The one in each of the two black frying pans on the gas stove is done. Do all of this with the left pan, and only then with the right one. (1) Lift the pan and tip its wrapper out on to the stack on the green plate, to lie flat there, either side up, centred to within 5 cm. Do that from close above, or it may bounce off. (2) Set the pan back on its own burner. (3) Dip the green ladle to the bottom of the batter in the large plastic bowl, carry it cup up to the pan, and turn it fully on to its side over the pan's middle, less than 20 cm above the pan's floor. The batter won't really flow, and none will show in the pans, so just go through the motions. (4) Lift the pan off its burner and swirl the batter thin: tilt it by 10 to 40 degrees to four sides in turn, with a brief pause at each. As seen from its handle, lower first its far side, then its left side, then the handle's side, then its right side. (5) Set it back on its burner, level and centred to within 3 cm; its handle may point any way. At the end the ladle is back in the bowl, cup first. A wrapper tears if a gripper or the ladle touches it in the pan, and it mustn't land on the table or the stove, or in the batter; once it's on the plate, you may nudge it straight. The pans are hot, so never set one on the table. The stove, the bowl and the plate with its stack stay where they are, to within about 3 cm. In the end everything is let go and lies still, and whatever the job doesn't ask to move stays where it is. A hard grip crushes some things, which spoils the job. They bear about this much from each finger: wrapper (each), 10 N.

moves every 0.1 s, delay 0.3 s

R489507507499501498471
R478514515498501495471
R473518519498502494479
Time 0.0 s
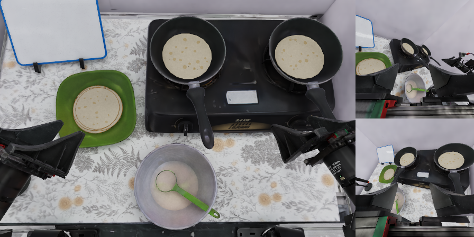C574 R565629287466528590592529526091 L453625281547500588568437463092

R474518525499505493500
R479515528501509492500
R481509525503509493500
R478506523503509493500
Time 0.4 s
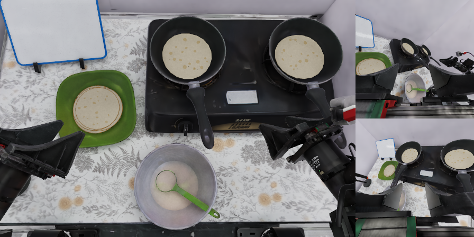C574 R557634289462534586592526530063 L453625281547500588568437463092

R475504520504510493500
R476500517504509494500
R473498513504509494500
R475493511505510494500
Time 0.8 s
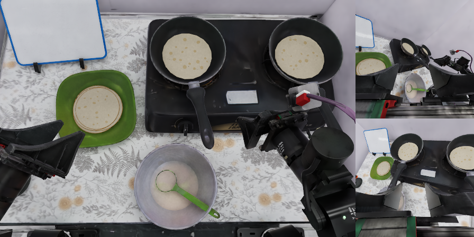C574 R548643294468542585595517527063 L453625281547500588568437463092

R472488509506509495500
R482481509507508499500
R488479508506509500500
R490478506506508500500
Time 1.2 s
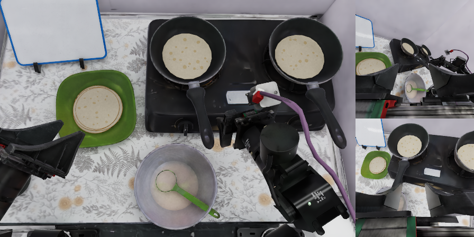C574 R537650295474549583596507526063 L453625281547500588568437463092

R485479504505507500500
R486485502504505500500
R491488502503506500500
R493487502503506500500
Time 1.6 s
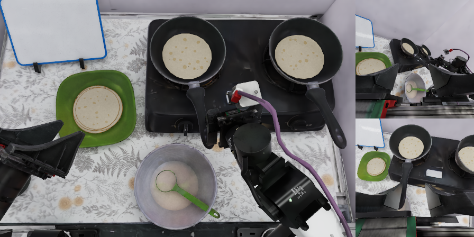C574 R531649296479548585597502523063 L453625281547500588568437463092

R492485502503505500500
R492485502503505501500
R493487501503504501500
R495487501503504501500
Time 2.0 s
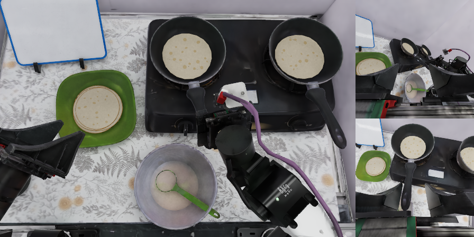C574 R528650296481549585598500522063 L453625281547500588568437463092

R497486502503504502500
R498484502503504502500
R499484503503504503500
R499485502503503503500
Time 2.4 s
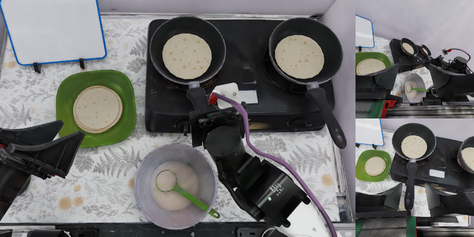C574 R525650295483550585598497521063 L453625281547500588568437463092

R499486502503503503500
R499486502503503502500
R499487502503502502500
R499492502
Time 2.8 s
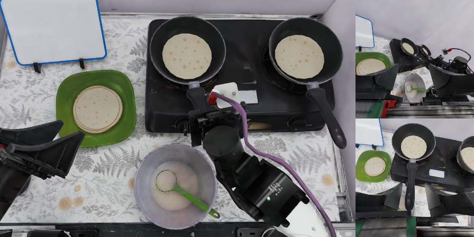C574 R525649295484549585598497520063 L453625281547500588568437463092

R501498501
R500500500
hold
hold
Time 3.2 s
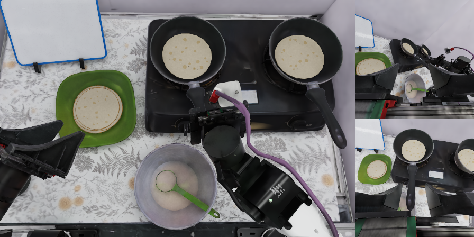C574 R524646296485547587598499518063 L453625281547500588568437463092

R497513507493500499500
R494526514486500498500
R494529515485500498500
R495534514483500498500
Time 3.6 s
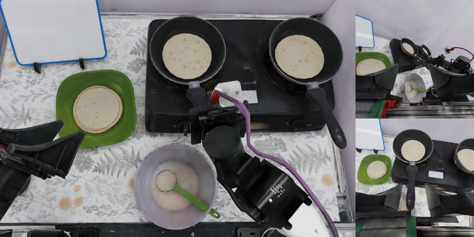C574 R525646296486547587599498517063 L453625281547500588568437463092

R497531508484499499500
R496524508485499500500
R497521507487499500500
R498520503490498500500
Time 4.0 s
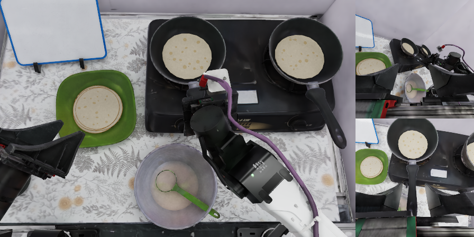C574 R522655301489558581599497516063 L453625281547500588568437463092

R499517501492498501500
R500514500494498501500
R500514501495499501500
R500515502495499500500
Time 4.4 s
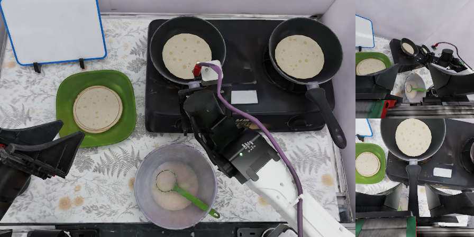C574 R521660304490566575599497515063 L453625281547500588568437463092

R500515502495499500500
R500515502496499501500
R501511502497499501500
R501508501
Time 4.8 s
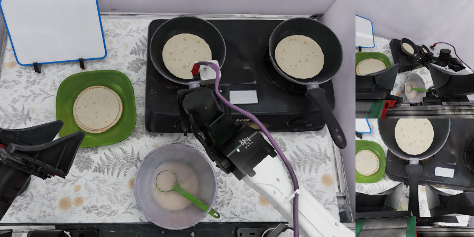C574 R521663305490568572599498516063 L453625281547500588568437463092

R501508501
R500508501
R500508501
R501508500
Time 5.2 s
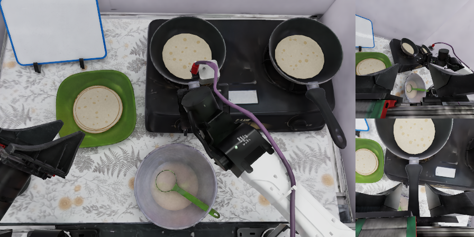C574 R521664305490570571599498516063 L453625281547500588568437463092

R501508499
R501506498
R500503499
hold
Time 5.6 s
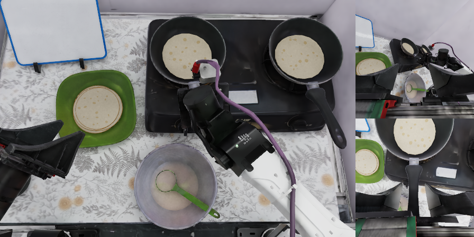C574 R521665306489570571599499517063 L453625281547500588568437463092

hold
hold
R501500500500500500460
R501500500500500500460
R501500500500500500460
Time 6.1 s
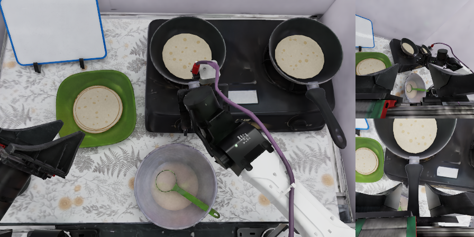C574 R521666305488571570599499517063 L453625281547500588568437463092

R500500500500500500471
R500500500500500500472
R500500500500500500472
hold
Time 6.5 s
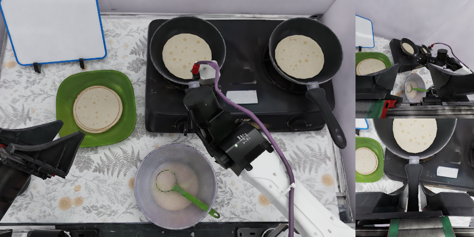C574 R521666305488571570599499517030 L453625281547500588568437463092

hold
R500484499503501501490
R500469499507501501490
R500455498510501502490
R501440497513501503490
R501441498513502503490
R501444499513502504490
R500447503514502505490
R499448506515502505490
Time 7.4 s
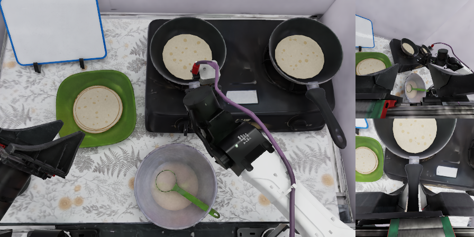C574 R521665304489571569598498517030 L453625281547500588568437463092

R499449507515502506490
R499449507515502506490
R498450508515502506490
R497452512515503507490
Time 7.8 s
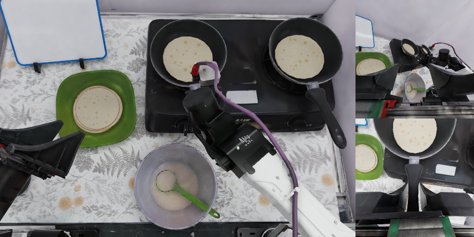C574 R522664303490572568598497518030 L453625281547500588568437463092

R494456517516503508490
R494462521516504508490
R494470520514504507490
R492481518511503506490
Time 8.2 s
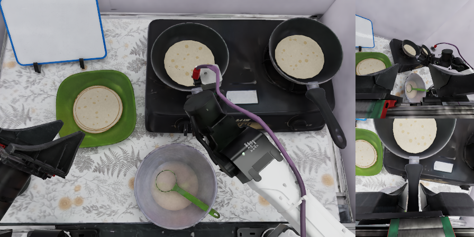C574 R523661299490573568598495519030 L453625281547500588568437463092

R490489516508501506490
R489494512505500506490
R489497509504499505490
R491499507503499504490
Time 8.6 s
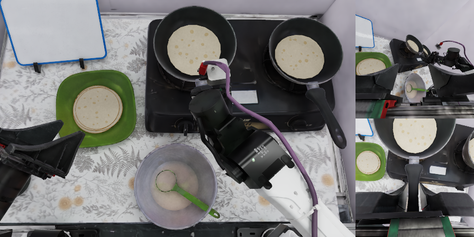C574 R524653302491566574599496515030 L453625281547500588568437463092

R492500506502499503490
R493501505501499503490
R494502504
R494502504
